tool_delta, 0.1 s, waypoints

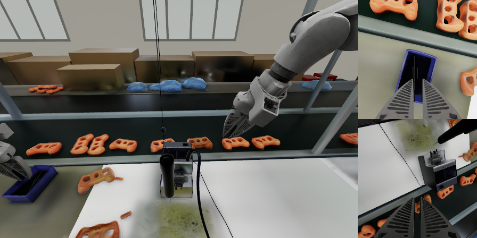R 176 324 406, -27 93 24, -91 -33 26, 13. L -605 494 355, 9 99 9, 96 -11 25, 19. Base. Camera 579, 0 54 84, 100 0 0

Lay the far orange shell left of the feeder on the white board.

R500500500500499500501 L495510500500500500502
